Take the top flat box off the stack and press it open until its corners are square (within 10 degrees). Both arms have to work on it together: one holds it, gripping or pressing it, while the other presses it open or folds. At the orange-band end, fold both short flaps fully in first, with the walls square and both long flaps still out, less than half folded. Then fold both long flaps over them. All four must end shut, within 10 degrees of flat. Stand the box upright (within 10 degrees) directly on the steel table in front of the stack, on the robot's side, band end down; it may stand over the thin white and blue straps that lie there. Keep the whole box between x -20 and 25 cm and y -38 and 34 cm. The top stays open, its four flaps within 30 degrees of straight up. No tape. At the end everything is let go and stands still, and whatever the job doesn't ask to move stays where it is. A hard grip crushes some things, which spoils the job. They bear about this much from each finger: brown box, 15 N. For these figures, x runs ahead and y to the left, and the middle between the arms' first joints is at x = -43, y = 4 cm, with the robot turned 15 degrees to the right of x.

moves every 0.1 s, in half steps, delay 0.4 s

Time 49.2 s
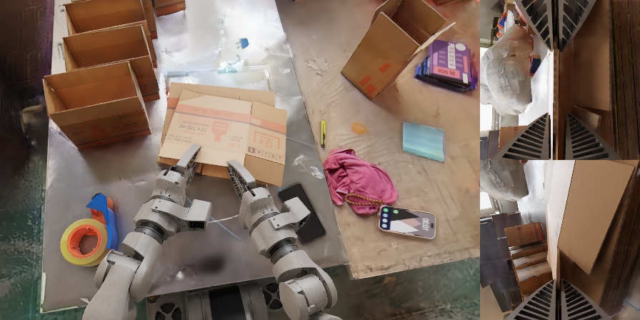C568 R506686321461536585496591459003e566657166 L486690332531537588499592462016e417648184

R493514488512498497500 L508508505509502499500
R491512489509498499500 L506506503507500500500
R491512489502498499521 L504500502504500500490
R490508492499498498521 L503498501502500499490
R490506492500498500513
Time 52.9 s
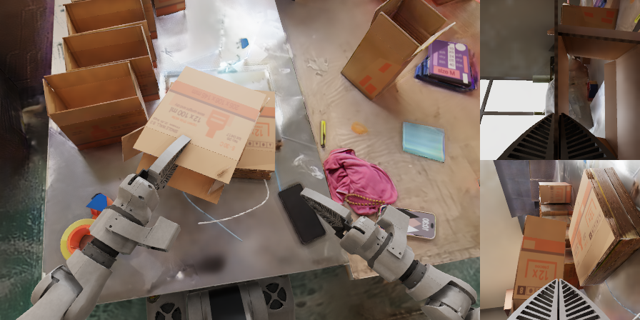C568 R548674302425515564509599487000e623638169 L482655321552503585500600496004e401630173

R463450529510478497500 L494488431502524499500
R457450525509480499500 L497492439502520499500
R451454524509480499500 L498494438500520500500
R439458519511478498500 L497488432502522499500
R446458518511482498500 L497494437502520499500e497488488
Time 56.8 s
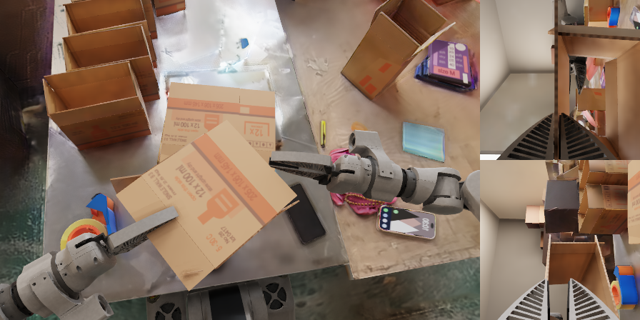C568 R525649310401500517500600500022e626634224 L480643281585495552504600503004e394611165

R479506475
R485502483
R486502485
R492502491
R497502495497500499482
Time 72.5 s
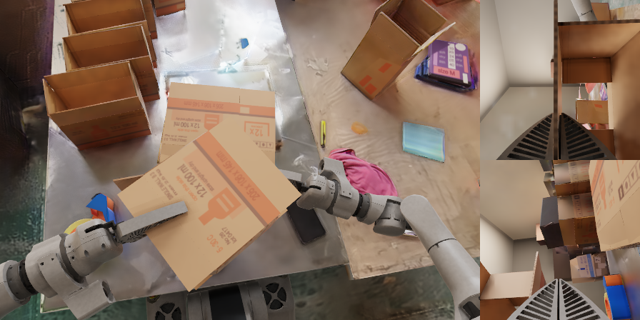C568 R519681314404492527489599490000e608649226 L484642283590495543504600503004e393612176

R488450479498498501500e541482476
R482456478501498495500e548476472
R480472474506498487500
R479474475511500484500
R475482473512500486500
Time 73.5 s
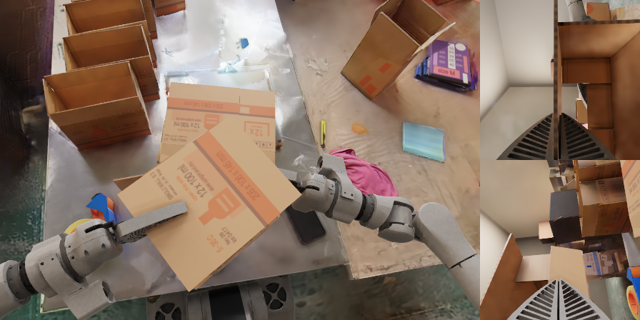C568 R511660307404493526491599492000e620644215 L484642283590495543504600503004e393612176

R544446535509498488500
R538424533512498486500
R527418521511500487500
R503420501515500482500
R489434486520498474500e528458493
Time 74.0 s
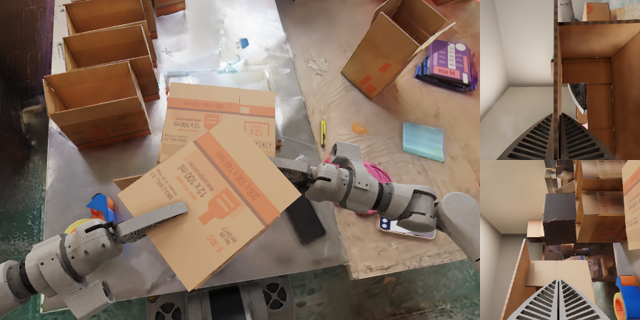C568 R517654312403501526502600500000e626638217 L484642283590495543504600503004e393612176

R473470470516498479500e510492485
R464500463507498489500
R475532473
R492544491
R497552495e480538489
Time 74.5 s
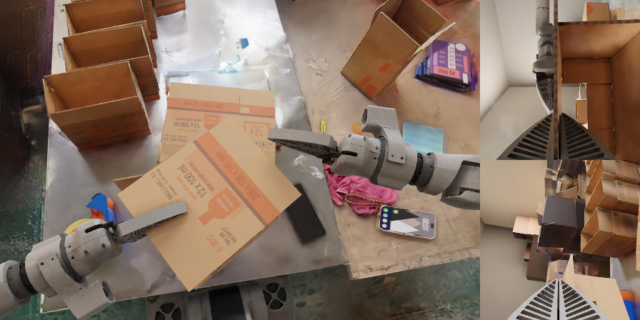C568 R520634316405513527517597515000e633626220 L484642283590495543504600503004e393612176

R495550496e478538490
R488548488496500505500
R482544485493500509500
R479542480491500512500
R477538481488500514500
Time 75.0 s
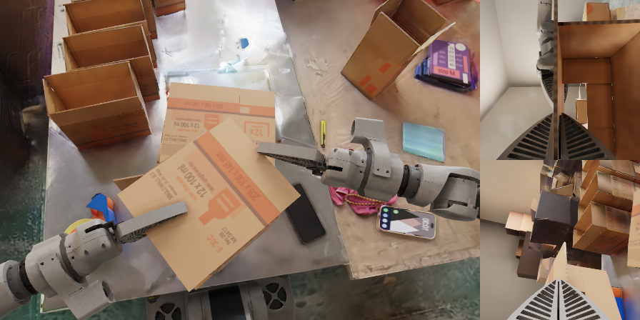C568 R517642312405516527521596517000e631631216 L484642283590495543504600503004e393612176

R473528479486500515500
R472518477486500515500
R497508483491500512500
R519506489493500509500
R525506492
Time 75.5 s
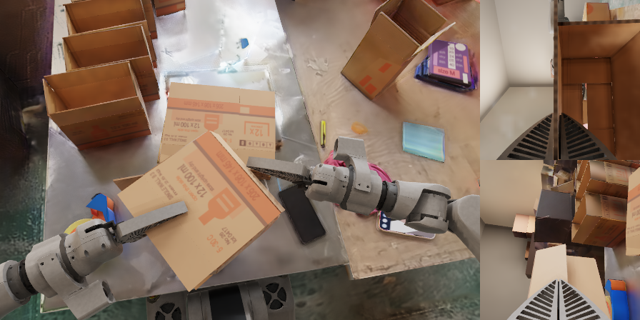C568 R512652308404510527513599510000e627638213 L484642283590495543504600503004e393612176

R522506494497498502500
R518504494
R514504496
R511502496498500501500
R511504496
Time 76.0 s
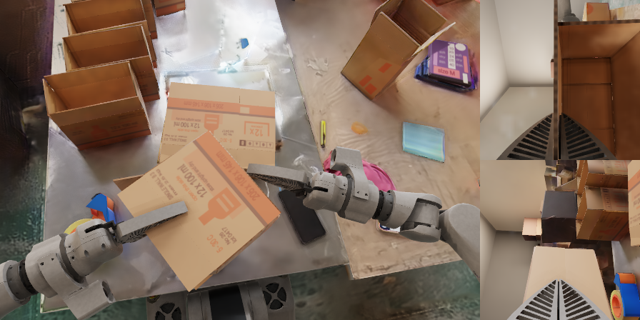C568 R514653306404504526505600504000e626640210 L484642283590495543504600503004e393612176

R511502496
R511500496499498503500
R509502495
R505502497
R499500498
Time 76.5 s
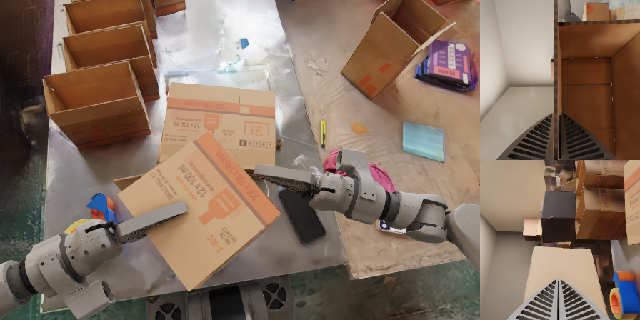C568 R517653305404503526504600503000e627639210 L484642283590495543504600503004e393612176

hold
hold
R498500497
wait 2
R515500503497502499500 L494486510492494510500
R530500508 L489474520482486520500
R542502508498504497500 L493484516474484527500
R544502507 L504506502469486525500e500460453
R542504501498502497500 L509516499468484524500e504496451
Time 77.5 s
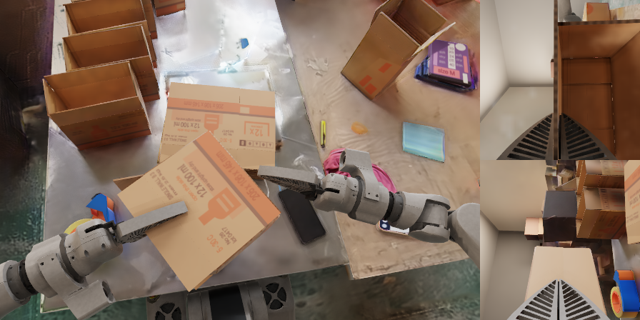C568 R519653305403502526503600502000e627639210 L484641284590496544503600502004e393611175

R544506500497502495500 L505500509473480521500
R544510495497504495500 L507500512472480519500
R542510492 L509506511470480520500
R538516485496502498500 L513512511470480520500e498480513
R538516482497504495500 L516514511472480519500e497472530
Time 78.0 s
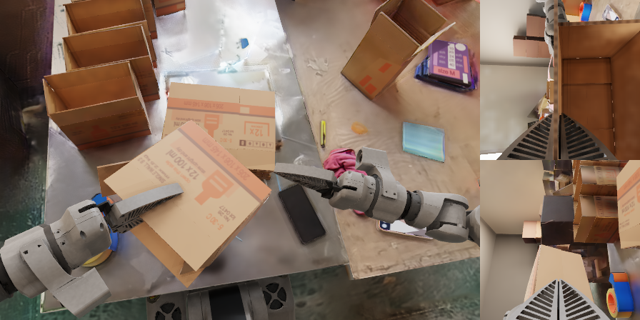C568 R528653306404505528505600501000e630635209 L482635290580525555483597482004e391597167

R536518479497504495500 L515508517473480518500
R532524472 L514512520472480519500
R528524469496502498500 L516522519471480517500
R527522470496504498500 L514526520472480519500
R521522464495504496500 L516510530472478519500e489584658
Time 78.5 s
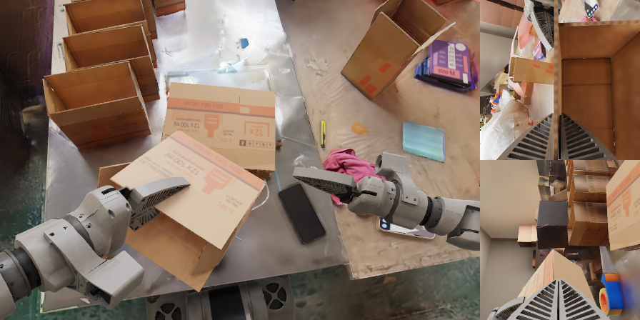C568 R538655304405508531508600500000e633631205 L484637293563551558474585453004e391591168

R520524463 L527510538466472520500e503598705
R516528460496502498500 L547516537458472520500e522584750
R513522462496502498500 L572524532453474519500e547552781
R509522460498504497500e504490456 L587534525448474519500e568514789
R507526461498504497500 L589544522447476520500e588478780
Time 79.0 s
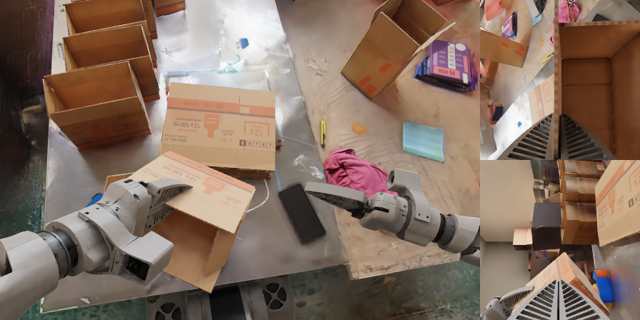C568 R544659298406511533511599498000e635630196 L483648294549569553475569432004e390586182

R504526460496504498500 L574538519456478519500e589454733
R502522464498504497500 L552530521466482518500e579442674
R499524463497504495500 L529516529479484512500e561448611
R498522464497504495500 L512512532487488505500
R496522465 L507528519487488501500
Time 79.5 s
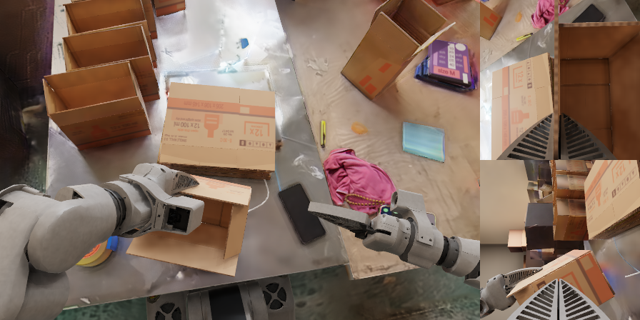C568 R546664289407513534513599496000e635629187 L488662298536586537486544411004e394598212

R494522466498504497500 L506542510484488500500
R491520468 L506548506482488501500e527488530
R488522468498504497500 L506550506482490501500e528482532
R484520470498504497500 L501540518487488501500
R483520468498504497500 L502546515486488499500
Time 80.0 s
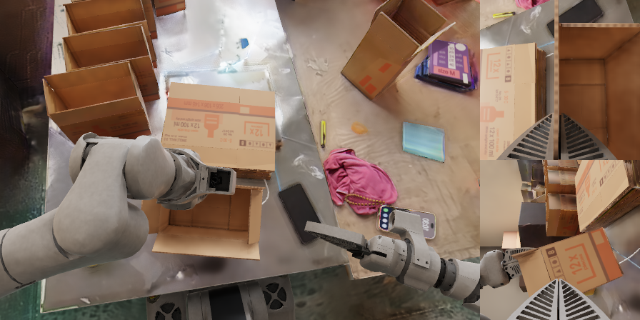C568 R545669280408517536516599494000e633629177 L493670302526594523495526403004e407592236

R481520472498504497500 L503554510483488498500
R478520471495504496500 L505560504481490500500e531496526
R475520473495504496500 L504552500488494500500e520490518
R472518472 L501530513
R485512483 L500516507
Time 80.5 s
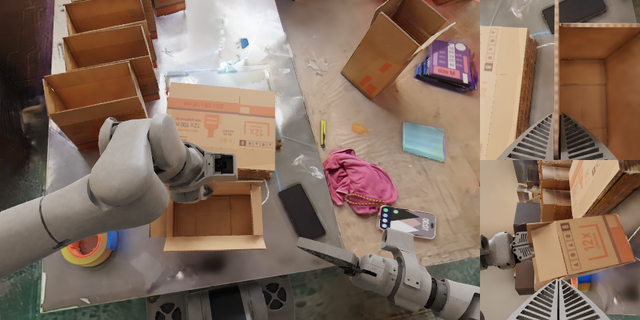C568 R541673272410519538518598493000e630628168 L494683304524596512505511401004e413592243

R487510489499504498500 L502514499
R484512489 L502512499e502484503
R482512485498502497500 L502514499e502480503
R490508492 L497498511
R491506493 L498498508
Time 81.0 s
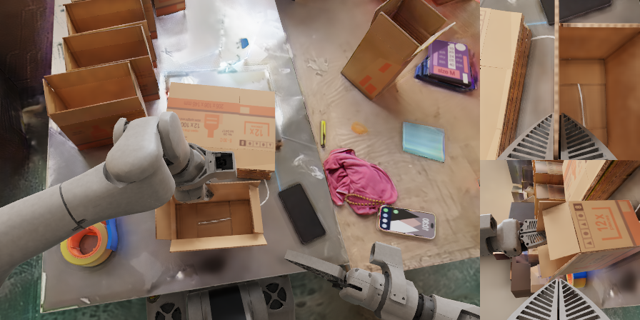C568 R535677267411522539520598491000e627628161 L494692305524597506509504401004e417593246

R491506493
R491506493 L498502501
R491506493499502498500 L500504500
R491508493e489502486 Le501484502
R492508495 L500504500e501482502
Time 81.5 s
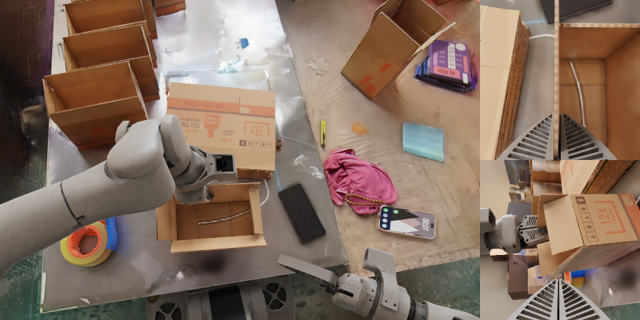C568 R532678265411523540521597490000e626628158 L495694304524597506509504400004e418591246

R492506495499502498500 L498496508
R495502499 L497498506
hold
R502504499
hold
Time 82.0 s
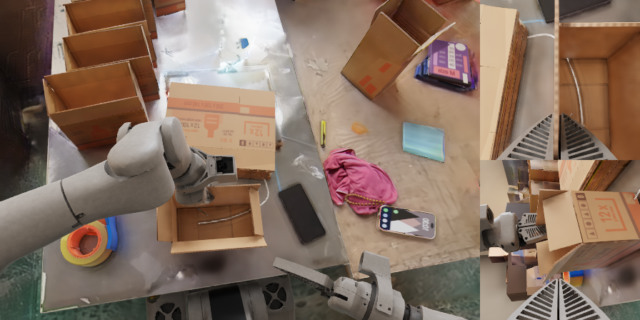C568 R530679263412524541522597490000e624629157 L495695304524597506509504400004e418589247

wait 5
R472506507
R443512517
R457502521
R473494530
R474498531
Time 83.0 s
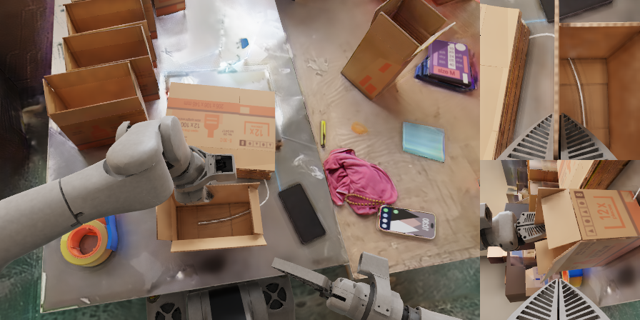C568 R528680263412525541522597489000e623629156 L494695305524597506509504400004e418589246

R477494537
R486494539
R491494536
R493494535
R524492509 L502500499500500500529e501488502
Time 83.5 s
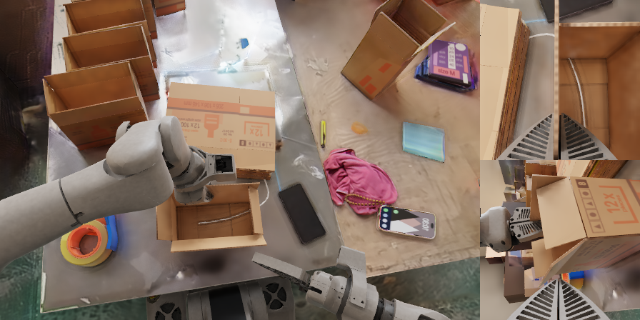C568 R519682267412525541522597489000e621634160 L494695305524597506509504400004e418589247

R554488485 L502500499500500500528e501488502
R541496478 L499494505502500499517
R540500474 L498488501
R558492477 L496482498
R571494470 L496476498
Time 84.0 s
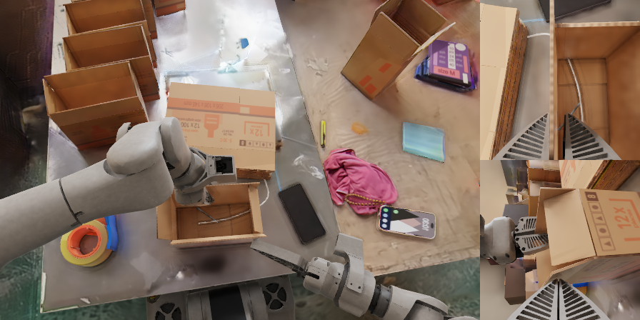C568 R520680273412524542522597490000e621637164 L494696304524597506509504400022e418588247

R547498477 L497482499
R547496481 L508474498
R563488484 L517464497
R572490481 L522456498
R549496485 L518470499
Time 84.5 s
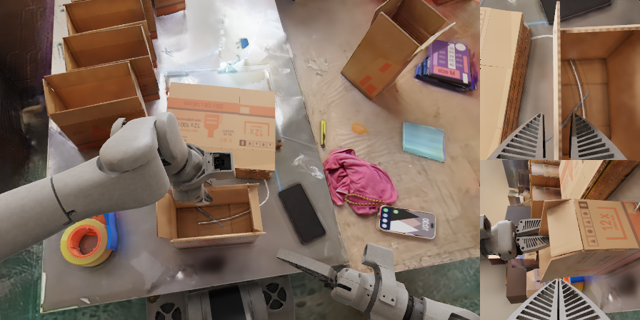C568 R533678267412524542522597490000e625629159 L494692305524597507509505400031e417586246

R551494488 L537480499e527476519
R564486490 L557486499e544480527
R573486490 L565484508
R548492490 L544490504
R549492492 L535496500
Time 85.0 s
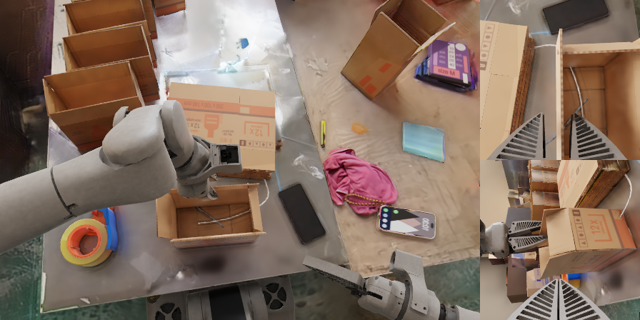C568 R546676264412524542522597490000e628624157 L498685305525597506509504400031e419582248

R564486495 L533500501
R574486496 L539500500
R546492496 L528502497
R518496499e515478505 L526504496
R504496500e514476504 L527504498e528486512
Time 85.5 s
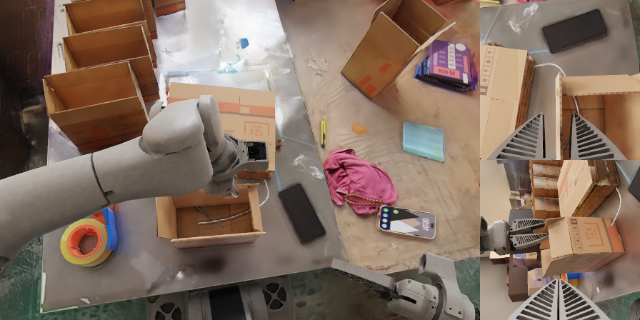C568 R561673262412524542522597490000e630620157 L509682306525597507509505400031e428580253

R503498501 L531502498e530484512
R504496502 L528498504
R502494503 L497486499
R502494503 L465472495
R502496503e508486502 L439468494
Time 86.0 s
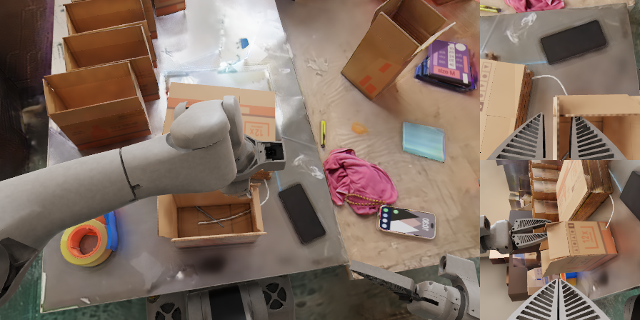C568 R568672261412525541522597489000e633616159 L516683306525597506509504400031e433580255

Re508486502 L431472494
L428478492e448460470
L425484491e448464468
L423484499
L423490495
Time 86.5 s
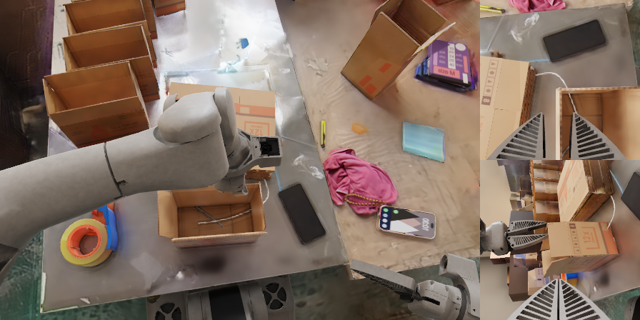C568 R568671262412524541522597489000e634615159 L511678306525597507509505400031e430576253

L445494498
L445496498
L436500494
L424500494
L446498495
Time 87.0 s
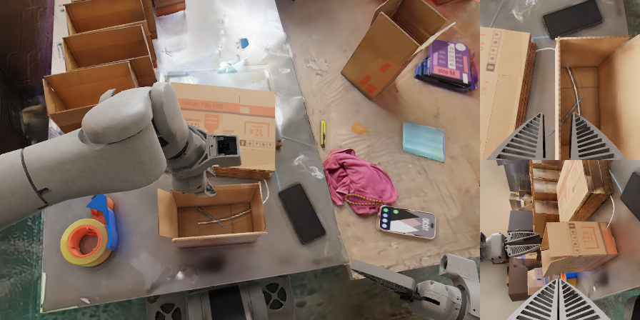C568 R569671262412524541522597489000e635614159 L494675304525597506509504400031e417570245

L446498495
L436500494
L426498493
L450498494
L450504494
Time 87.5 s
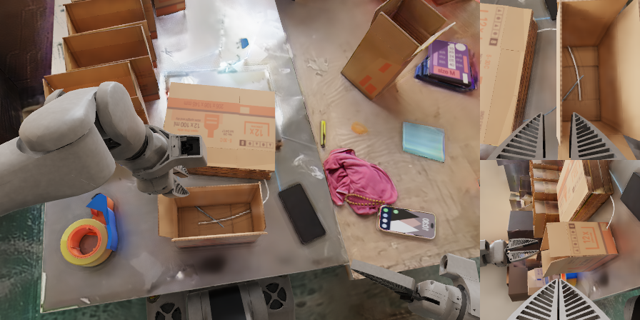C568 R569671262412524541522597489000e635614159 L479675303524597506509504400031e409568237

L438510493
L446508495e485488474
L471524498e496496493
L494532506
Re504490500 L500532500
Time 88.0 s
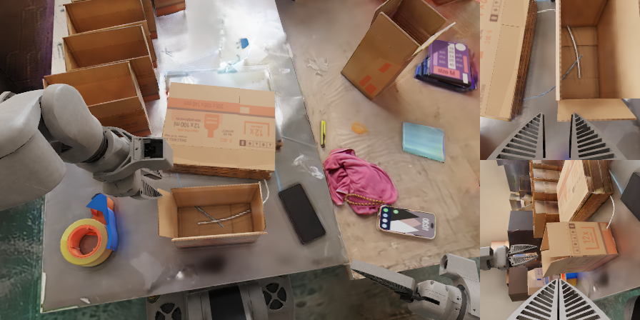C568 R569671262412524541522597489000e635614159 L464676302524597506508504400031e402568230

Re504490500 L512522497
L524512502
L521508499
L521504499
L522502498
